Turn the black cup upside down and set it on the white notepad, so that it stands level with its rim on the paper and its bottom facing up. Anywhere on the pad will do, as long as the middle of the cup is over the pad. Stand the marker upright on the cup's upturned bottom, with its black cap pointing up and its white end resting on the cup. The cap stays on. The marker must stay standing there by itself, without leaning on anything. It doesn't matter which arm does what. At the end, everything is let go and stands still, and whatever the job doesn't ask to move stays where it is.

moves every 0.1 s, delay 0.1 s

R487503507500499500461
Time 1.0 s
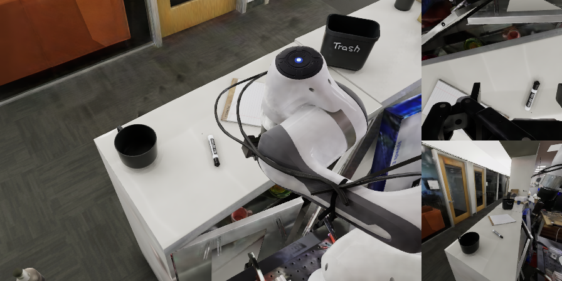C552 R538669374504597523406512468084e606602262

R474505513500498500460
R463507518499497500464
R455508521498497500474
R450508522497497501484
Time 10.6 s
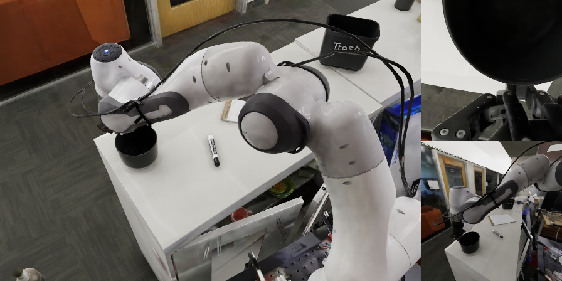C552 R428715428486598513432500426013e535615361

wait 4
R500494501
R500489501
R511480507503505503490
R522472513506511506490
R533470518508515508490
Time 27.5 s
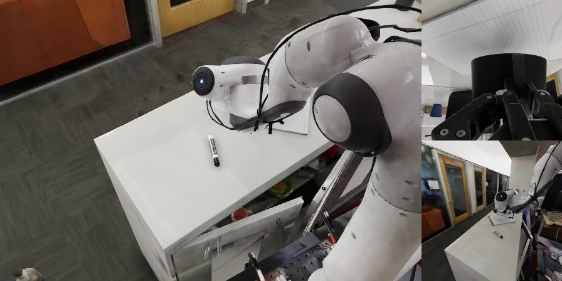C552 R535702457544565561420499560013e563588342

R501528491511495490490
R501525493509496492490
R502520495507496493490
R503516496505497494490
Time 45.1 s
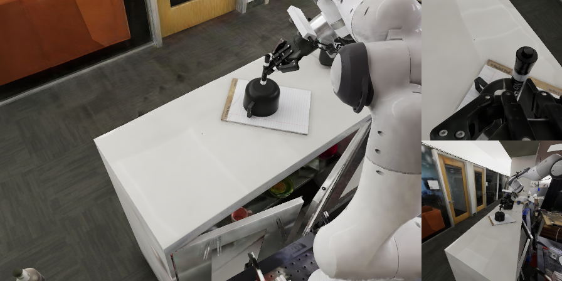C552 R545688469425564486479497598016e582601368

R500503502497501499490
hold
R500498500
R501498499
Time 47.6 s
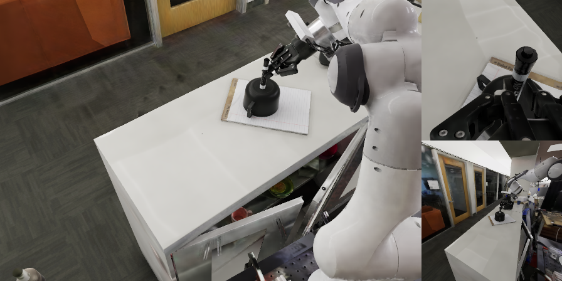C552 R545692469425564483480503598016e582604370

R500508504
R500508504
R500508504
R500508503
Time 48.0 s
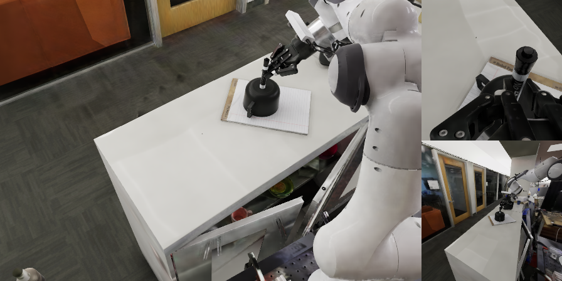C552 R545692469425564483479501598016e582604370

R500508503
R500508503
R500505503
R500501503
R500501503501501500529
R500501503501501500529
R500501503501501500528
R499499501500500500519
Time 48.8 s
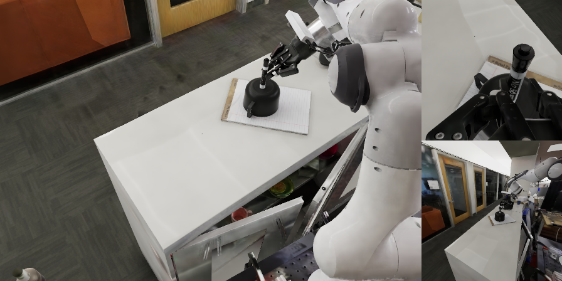C552 R545692470425564484480501598030e582604370

R499498500500500500510
R499497500
R499497500
R499498500
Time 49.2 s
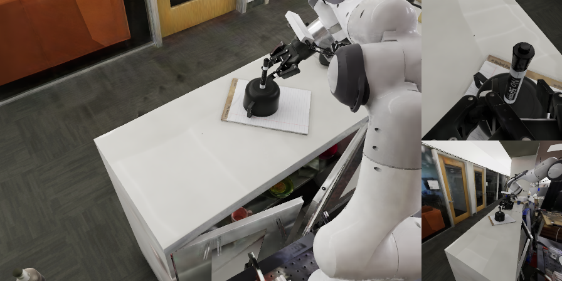C552 R545693470425564484480501598044e582604370

R499498500
R500498500
R500498500
R500498500
R508490502
R515483504
R525471505
R533462503
R534454502
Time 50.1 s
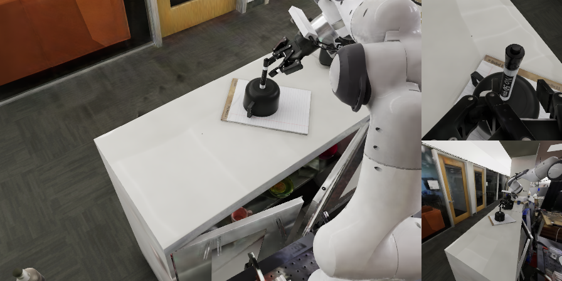C552 R548688472425564486480498598044e583604370

R532451501
R521465499
R512481497497499499500
R505495495497499499500
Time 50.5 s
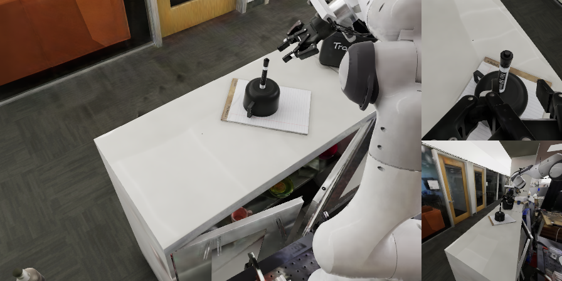C552 R556675474424564487481497598044e587603369

R502502495496499498500
R502503495496499498500
R502503495496499498500
R502502497
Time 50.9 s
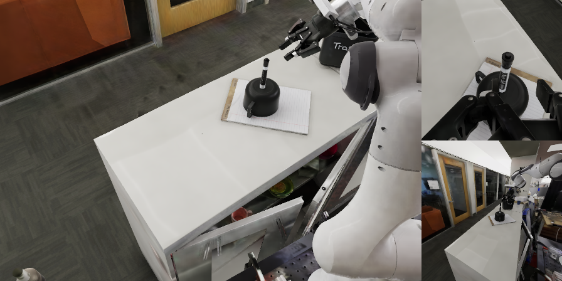C552 R557674473424564486480498598044e587602369

R502502499
R501502501
R501502502
R501501502
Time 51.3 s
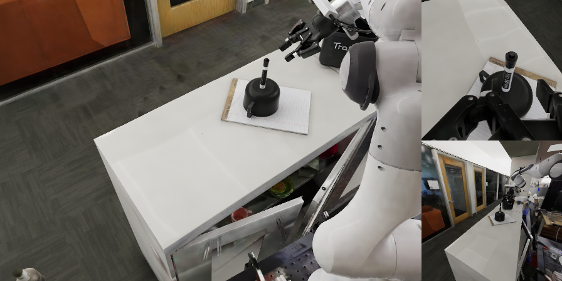C552 R557674472425564484480501598044e587603369

hold
hold
hold
hold
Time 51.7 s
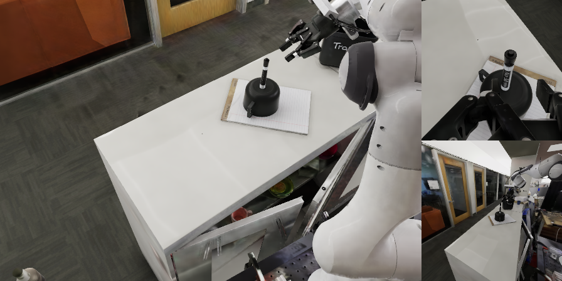C552 R557675472425565484480501598044e587603369

hold
hold
hold
hold
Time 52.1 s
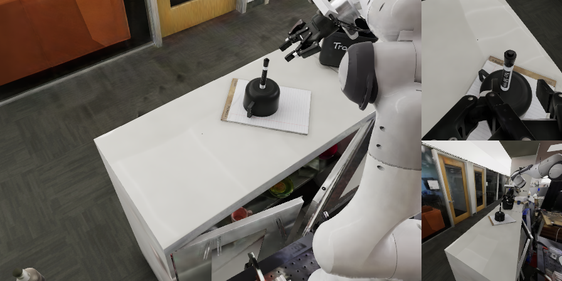C552 R557674473425565484480501598044e587603369

hold
hold
hold
hold
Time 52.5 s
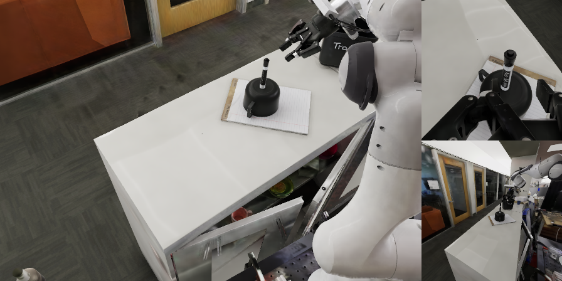C552 R557674473425565484480501598044e587603369

hold
hold
hold
hold
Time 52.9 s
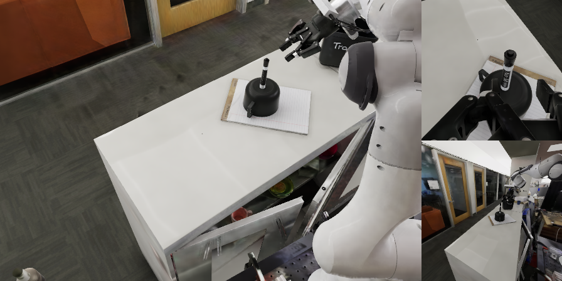C552 R557674473425565484480501598044e587603369

done
